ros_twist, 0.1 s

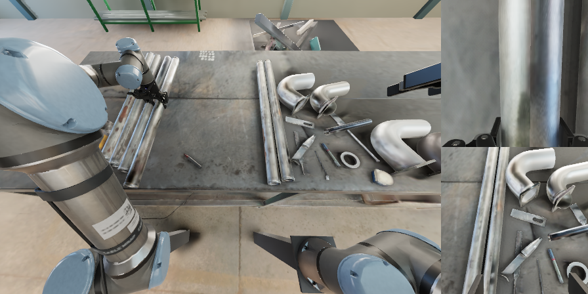R 382 -405 443, 50 1 -87, 2 -100 0, 87. L 700 360 73, 0 0 -100, 4 100 0, 57. Camera 127 2 653, 47 1 -88, 1 -100 -1

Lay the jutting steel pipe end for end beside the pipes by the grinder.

right_twist: {linear: {x: 0.000, y: 0.000, z: 0.000}, angular: {x: 0.00, y: 0.00, z: 0.00}}
right_gripper: {position: 0.087}
left_twist: {linear: {x: 0.000, y: 0.000, z: -0.031}, angular: {x: 0.00, y: 0.00, z: 0.00}}
left_gripper: {position: 0.018}
